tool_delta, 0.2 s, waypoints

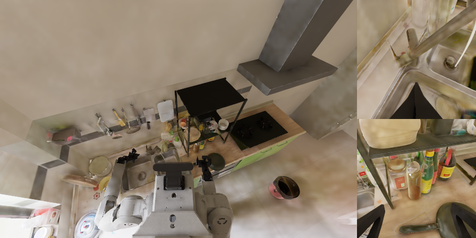R 191 1234 500, -4 38 93, 100 -1 4, 89. L -462 1350 581, 55 61 57, 73 -2 -69, 0. Camera 1540, -2 79 62, 100 3 0

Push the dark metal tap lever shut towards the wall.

L502478509497499505500
